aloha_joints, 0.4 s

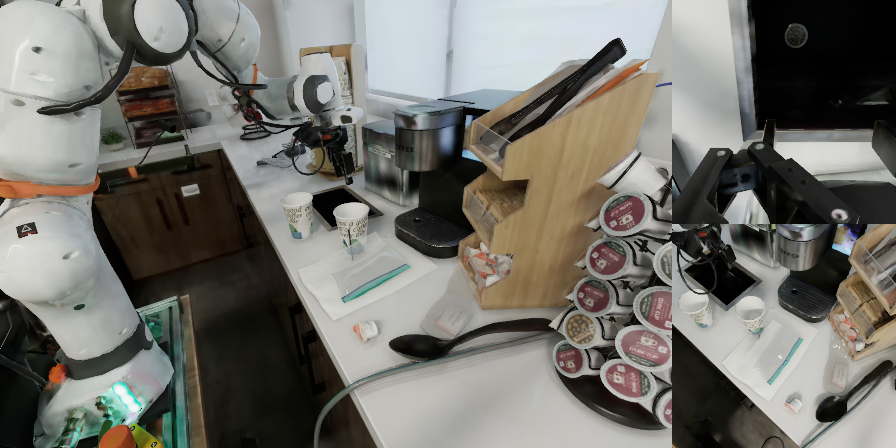R joints 15 23 13 -103 -13 133 37, 611 293 112, 14 -1 -99, 4 100 0, 72. Camera 225 -552 477, 33 81 -49, 90 -42 -9
[0.255, 0.402, 0.235, -1.799, -0.233, 2.313, 0.645, 0.82]

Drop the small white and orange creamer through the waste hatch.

[0.249, 0.403, 0.240, -1.794, -0.233, 2.305, 0.644, 0.82]
